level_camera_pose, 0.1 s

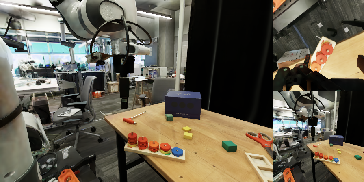R -49 147 458, -5 100 -3, -11 2 99, 80. Camera 319, 0 21 98, 100 2 0
R488537364495600497489502599080

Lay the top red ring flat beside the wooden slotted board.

R491542365497600499508501600080
